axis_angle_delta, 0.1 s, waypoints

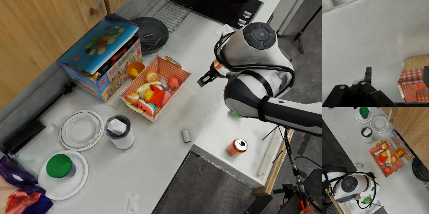R 740 -85 352, 31 -14 -94, 7 99 -13, 69. Camera 514 348 1004, 34 -29 -89, -64 -77 0

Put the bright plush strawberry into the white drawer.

position: 7.0 4.8 -1.0; rotation: 0.60 0.72 -0.35 1.7; gripper: 6.8
